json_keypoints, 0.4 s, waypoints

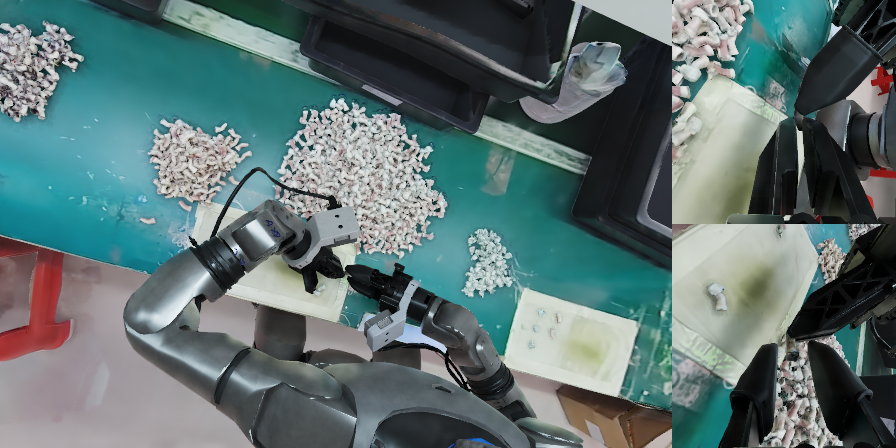R 131 61 67, 12 85 -52, 58 36 73, 20. L 131 82 66, -24 -79 -56, -68 -28 68, 5. Camera 162 241 735, 6 -20 -98, 27 -94 20
{"right": {"points": [116.8, -40.3, 128.8, 119.7, 54.0, 51.9, 143.1, 68.6, 81.5]}, "left": {"points": [159.1, 176.9, 133.4, 122.3, 78.4, 74.2, 139.2, 85.4, 57.3]}}

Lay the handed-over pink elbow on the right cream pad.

{"right": {"points": [116.8, -41.3, 129.3, 125.2, 56.8, 60.0, 137.3, 64.4, 75.3]}, "left": {"points": [158.4, 177.1, 132.6, 122.9, 78.7, 73.0, 137.1, 84.5, 58.6]}}
